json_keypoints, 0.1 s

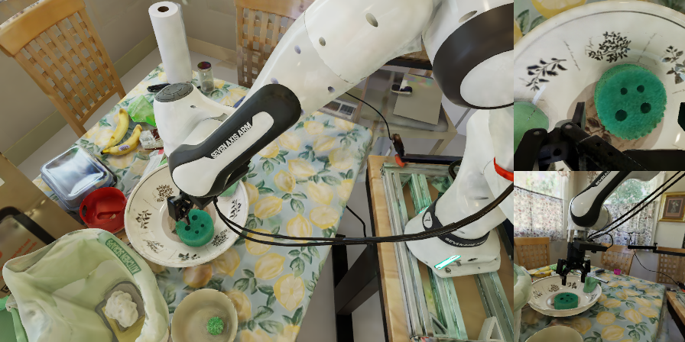R 592 -7 113, -2 15 -99, 59 80 11, 88. Camera 423 351 812, 4 -58 -82, -100 -8 0
{"arm": {"points": [594.1, -24.8, 231.2, 559.7, -49.4, 106.7, 623.6, 36.3, 118.6]}}

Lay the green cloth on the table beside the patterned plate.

{"arm": {"points": [554.1, -72.8, 240.3, 526.2, -92.7, 113.3, 597.0, -13.7, 131.0]}}
